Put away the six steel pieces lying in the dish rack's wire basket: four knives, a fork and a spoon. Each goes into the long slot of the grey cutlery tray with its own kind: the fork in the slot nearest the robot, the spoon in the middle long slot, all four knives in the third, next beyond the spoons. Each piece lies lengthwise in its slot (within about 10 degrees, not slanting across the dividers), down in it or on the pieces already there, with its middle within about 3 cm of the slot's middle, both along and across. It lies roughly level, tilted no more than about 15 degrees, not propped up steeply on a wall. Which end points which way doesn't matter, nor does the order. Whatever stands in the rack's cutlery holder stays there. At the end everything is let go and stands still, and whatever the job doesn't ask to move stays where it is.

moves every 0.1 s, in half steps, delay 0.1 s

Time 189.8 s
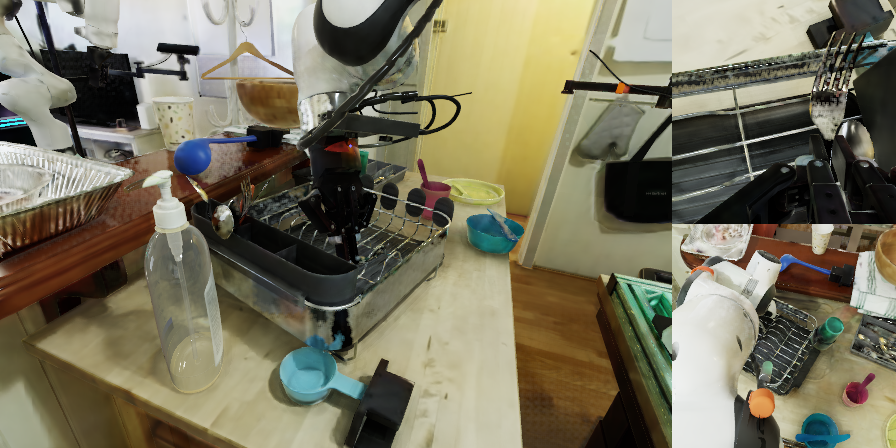C526 R507564358516587453421483441010e603456366

R517412515493500502491
R509452504495500504491
R504484498
R501502496494502501491
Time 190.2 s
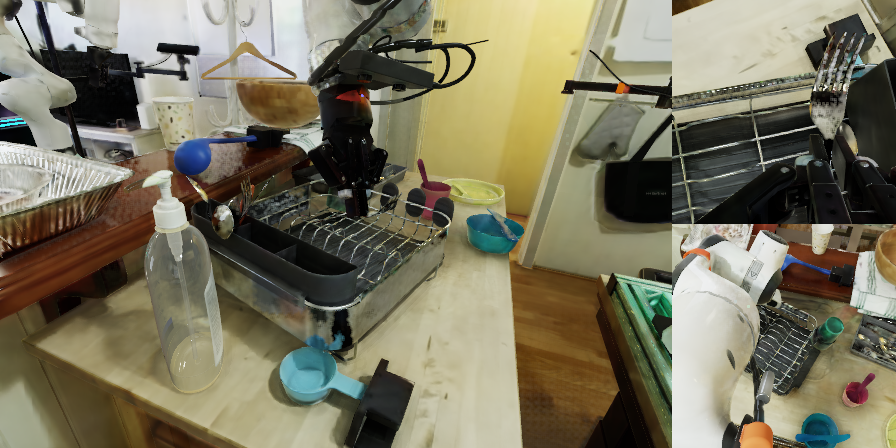C526 R510550361515587453422481440010e609451365

R502506494493502500491
R501504496494502501491
R500502497
hold
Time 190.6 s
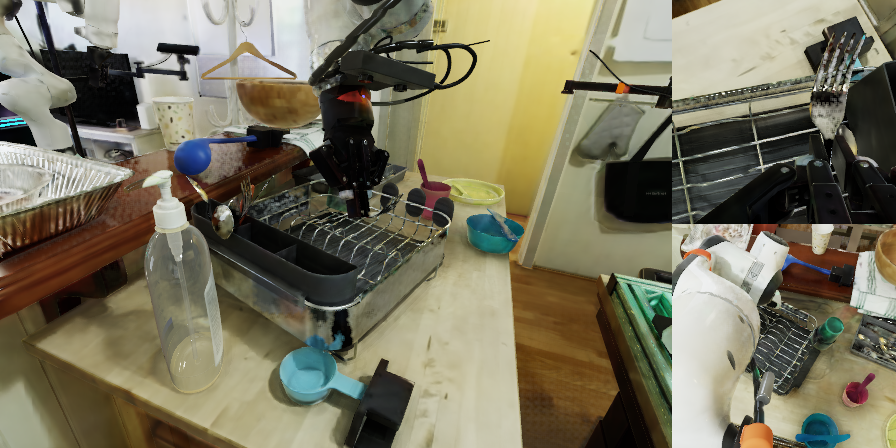C526 R510550360515586452421481441009e610451365

hold
R496502499
R496502499
R496502499
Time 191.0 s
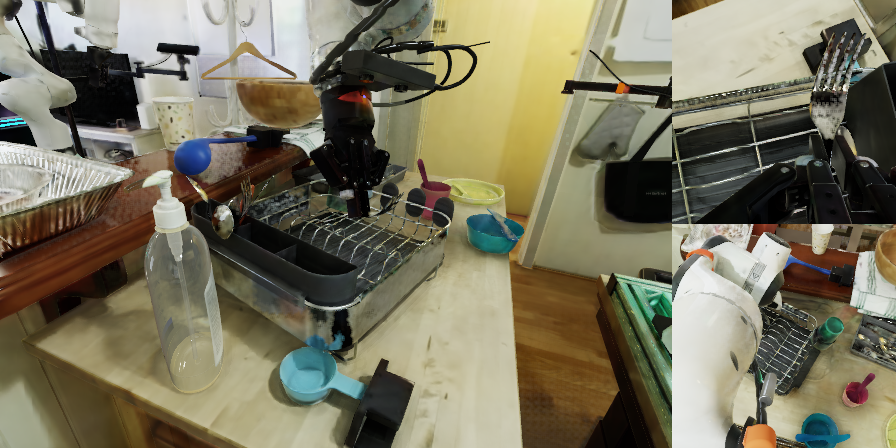C526 R510550360514586451421480441009e610451366

hold
hold
R496502502
R496500502
R496500502
R496500502
R496500502
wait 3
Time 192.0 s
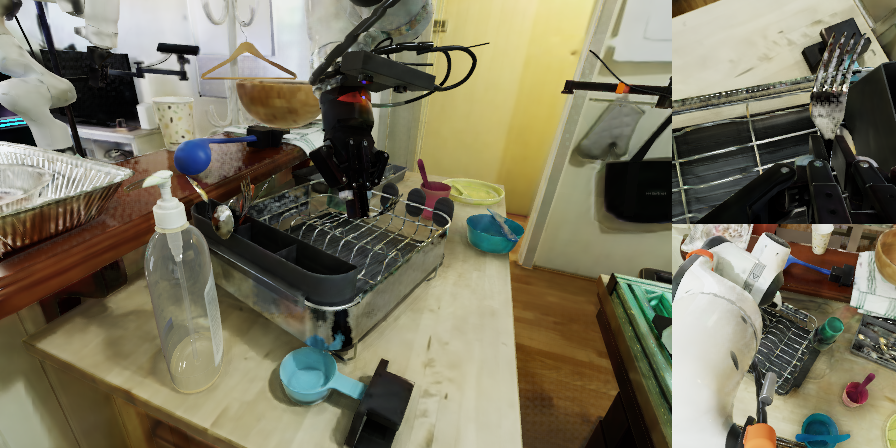C526 R510550360514586451421480442009e610451366

hold
R508492523504490501491
R516484546509480502491
R527476572513468502491
R539470588516462502491
R540468584514464501491
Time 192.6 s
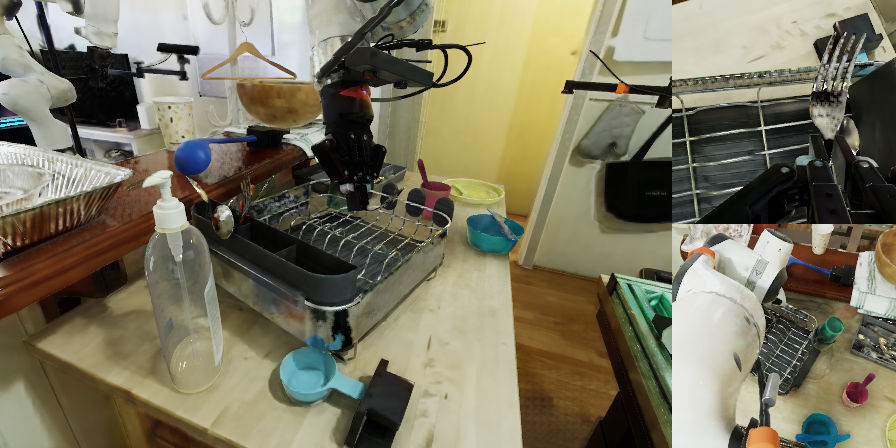C526 R511548367516588456430479432009e610451366

R543466586516464502491
R546464586516462502491
R545464580517464500491
R549460583516462502491
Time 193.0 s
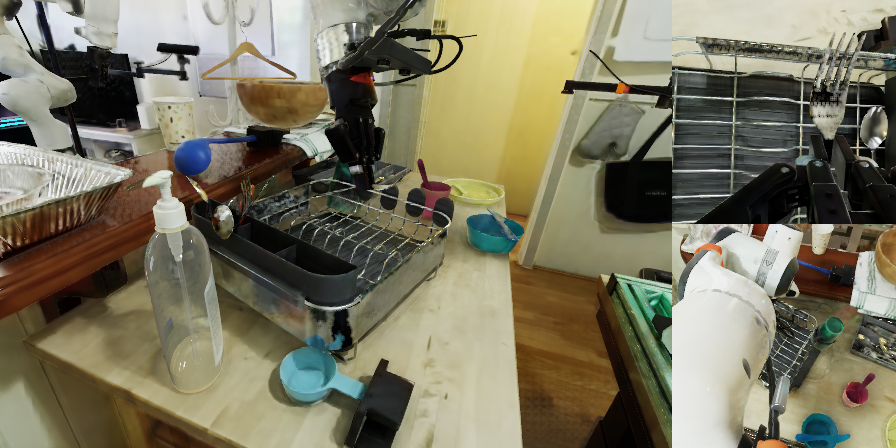C526 R514546378519591464441481421009e611451368

R551458587518460503491
R550460581516464502491
R550460584516464502491
R551460587515462503491
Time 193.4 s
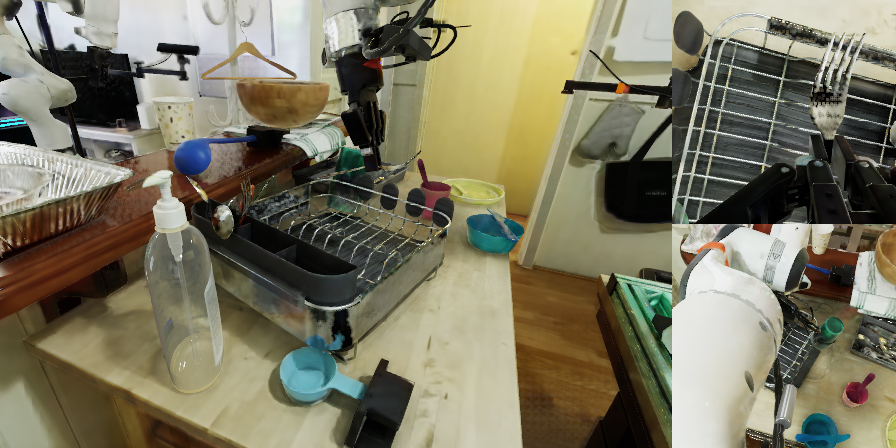C526 R518541391520595475459485410009e614449368

R550464584515464503491
R549466588515464503491
R550470591514462505491
R547472589514464505491
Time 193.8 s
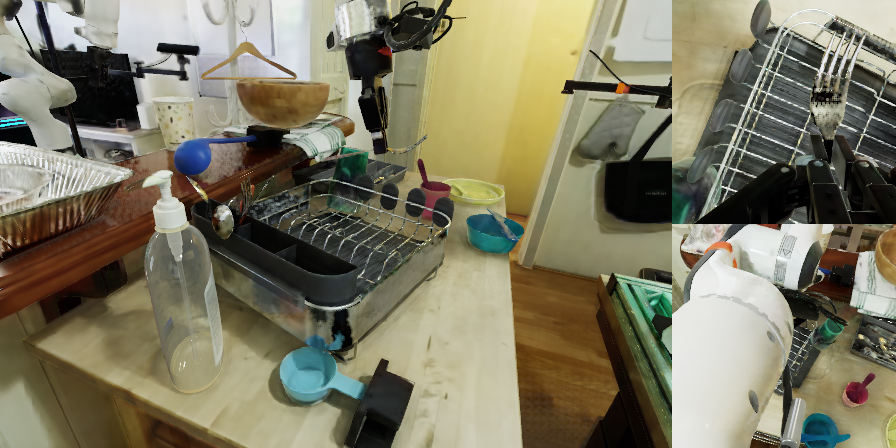C526 R523537404520597483476488404009e617448368

R544478592514464508491
R542482595514462508491
R540484594514462508491
R539488596514462508491
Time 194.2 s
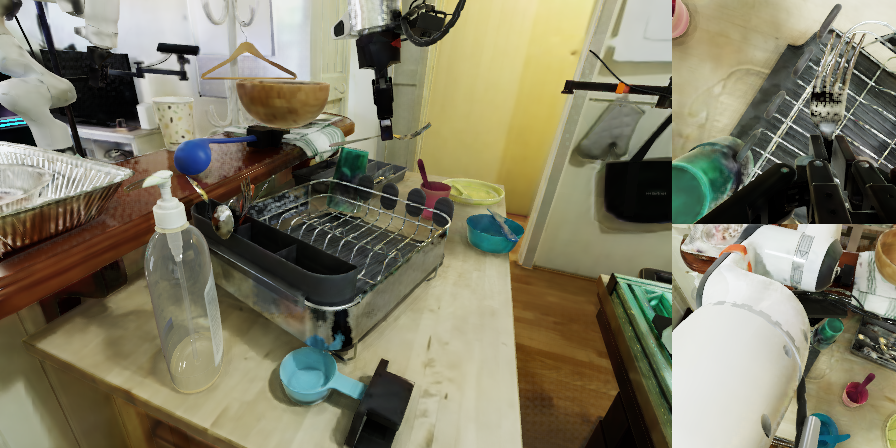C526 R526535418517598491494492401009e619447370

R538490597514464508491
R537492599512464507491
R532492571511472505491
R530494571509472504491
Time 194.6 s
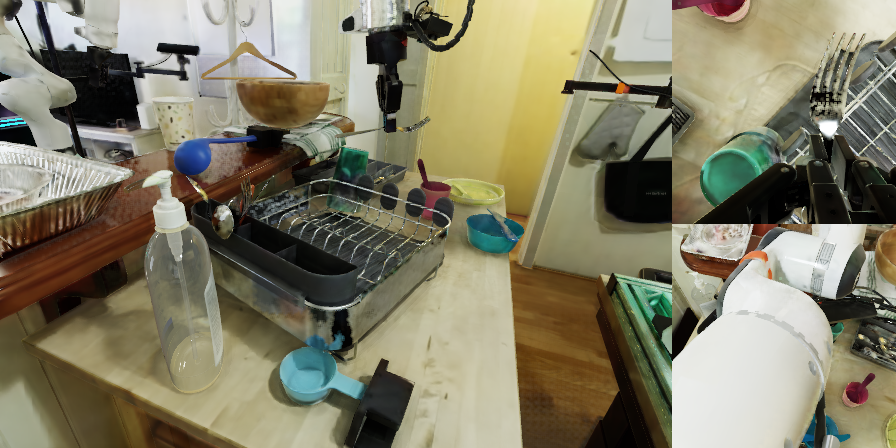C526 R529534430514599496509495401009e621447371

R529498576509470504491
R529500588511466505491
R526502576509474504491
R524508579509474502491
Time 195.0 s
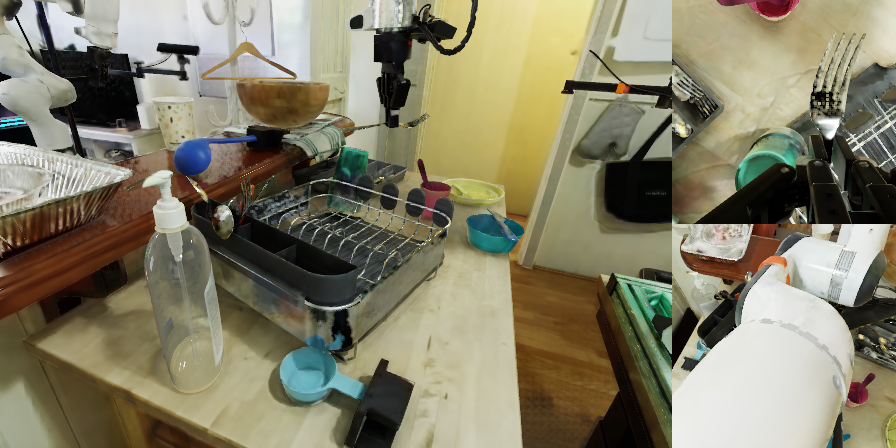C526 R532534443509600501524498403009e622447373

R519512583509472502491
R515516595509468502491
R511512580509474502491
R509512586509474502491
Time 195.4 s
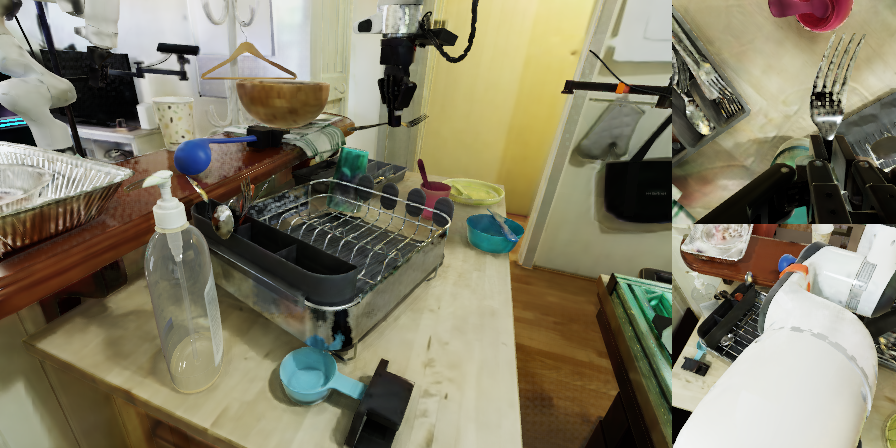C526 R535536454506600503536501407009e622448376

R505512591509472502491
R506514601509468502491
R505510585507474500491
R505512588507474500491
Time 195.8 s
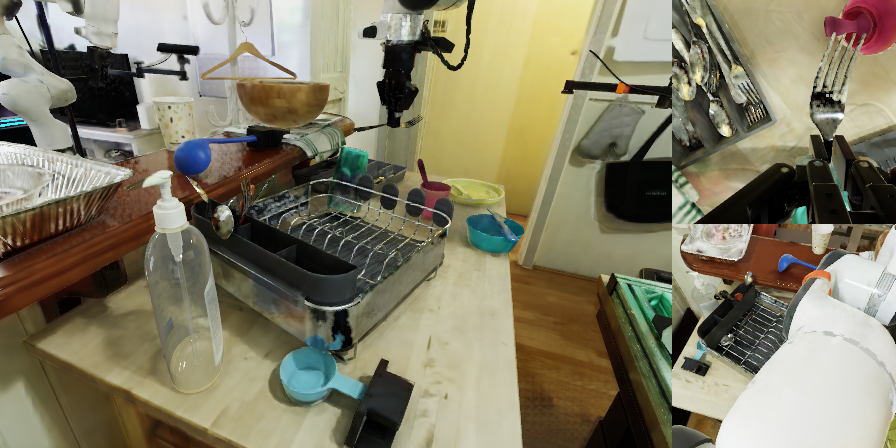C526 R536539466503600506548504412009e621451381

R503514591506474502491
R501514600506470502491
R500512584506476502491
R499514586505476504491
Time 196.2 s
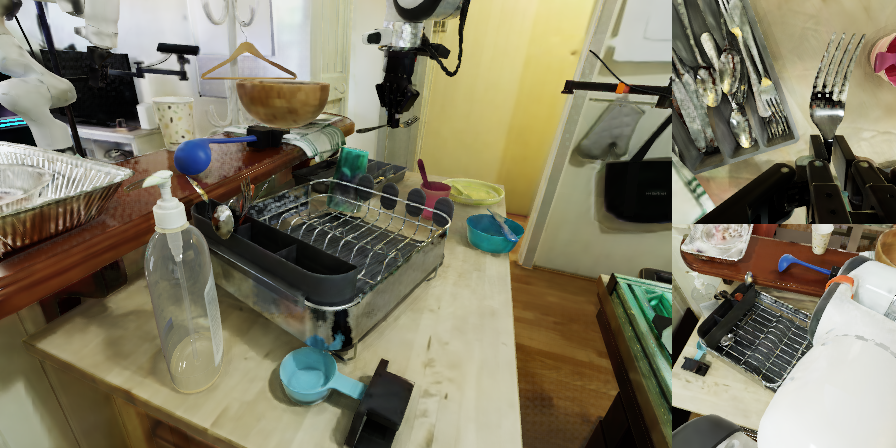C526 R538541478501600508559506419009e619454387

R495514588504474505491
R495516595504470505491
R492512578501476506491
R492522578501476506491
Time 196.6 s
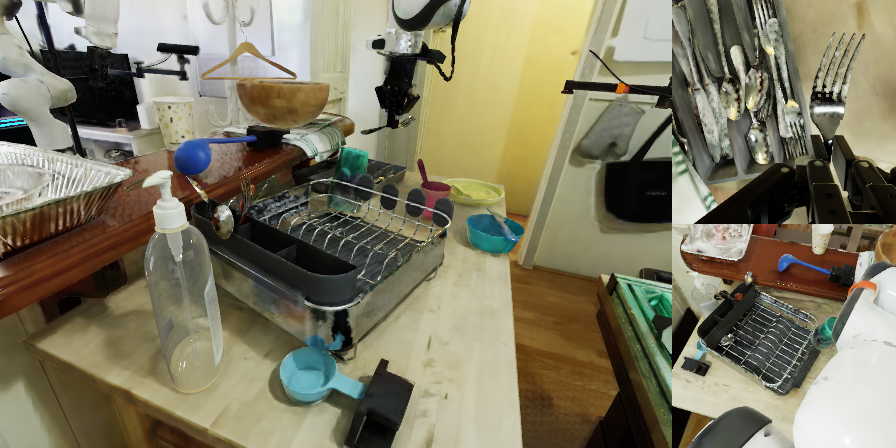C526 R539544488499600510567508426009e618459392

R489530579501476506491
R489538583501474506491
R487530565501480506491
R485546554501484506491
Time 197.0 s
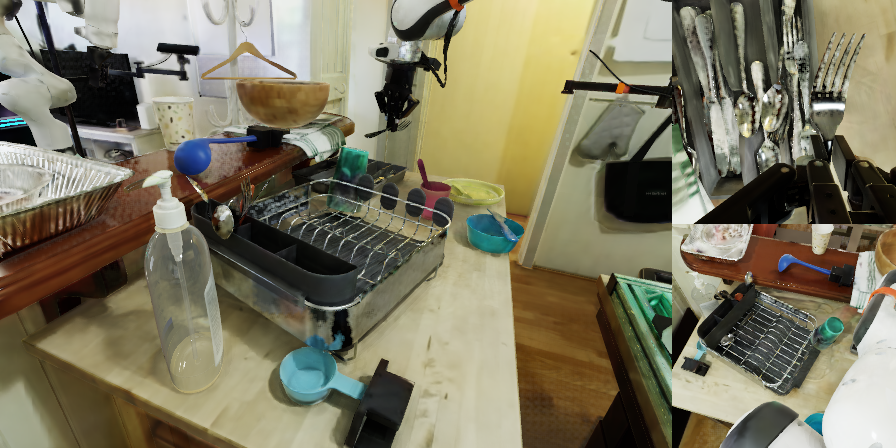C526 R541549501496599509575509435009e616466399

R485560544501486506491
R484566538501486506491
R485578527499490504491
R487584518499492504491
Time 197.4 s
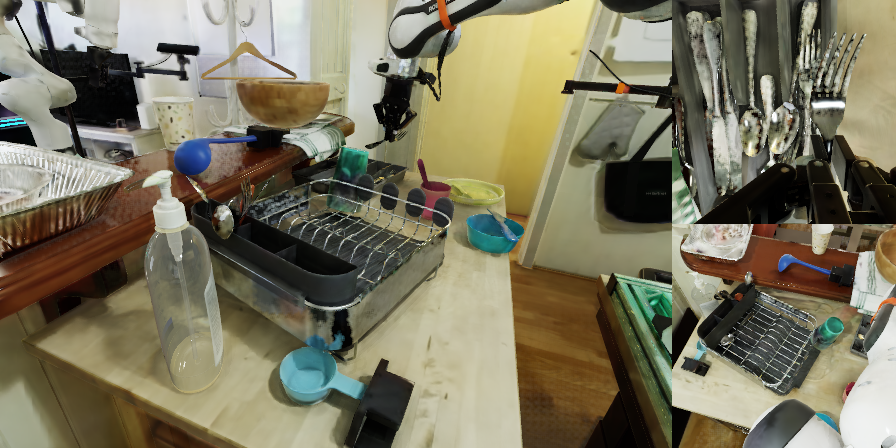C526 R541559506495599509579510439009e615472404

R486578509500494503491
R486574505
R489564502
R492556501
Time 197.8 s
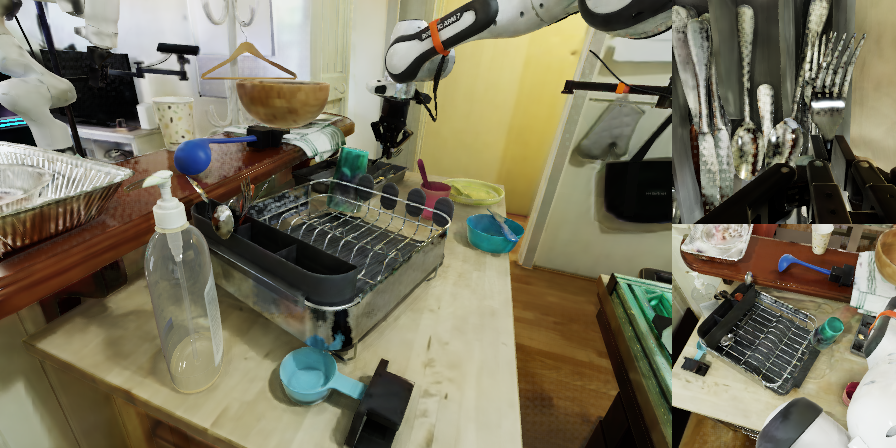C526 R540572507494599509579510440009e613478407

R493540500
R494532498
R494526498
R494522498
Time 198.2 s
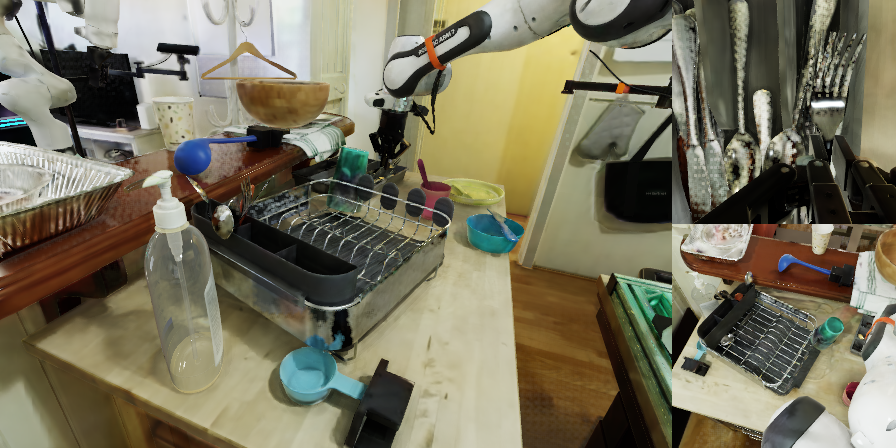C526 R539579508494599509579510440009e612481409

R495518496
R495518496
R495518496
R495518496
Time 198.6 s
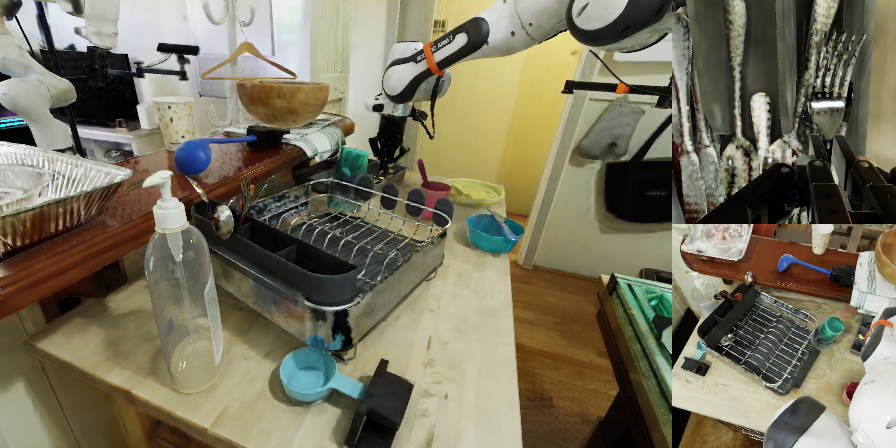C526 R539582508494599509579510440009e612482409

R495518496
R497512498
R497506498
R497500498
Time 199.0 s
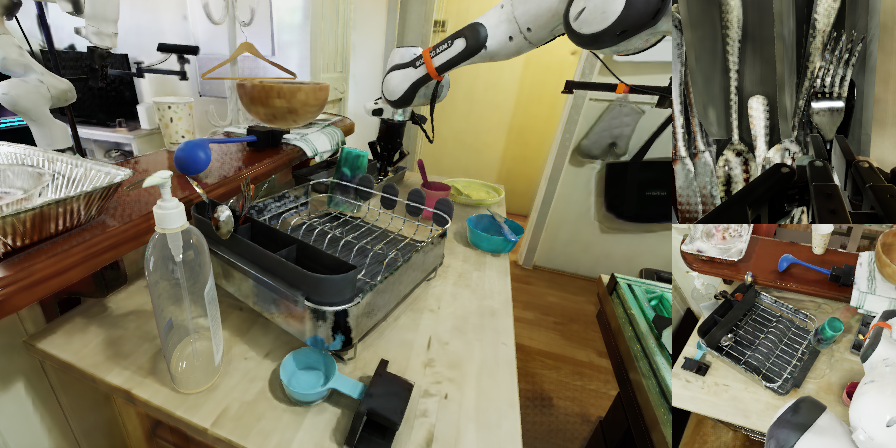C526 R539584508493599509579510440009e612483410

R497500498
R497500498
R497500498
R498500496
